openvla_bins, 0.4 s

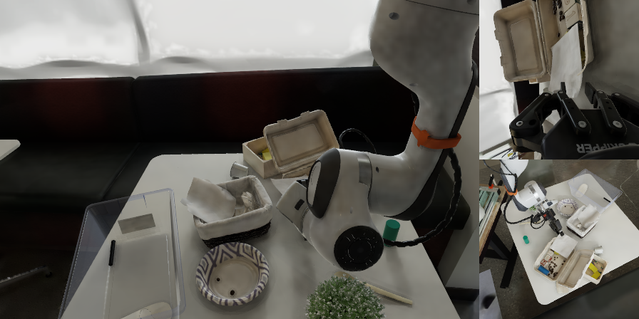R 143 107 767, -6 -5 100, 13 99 6, 40. Camera 581, -8 -83 -56

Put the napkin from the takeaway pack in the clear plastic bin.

128 128 128 127 128 128 117
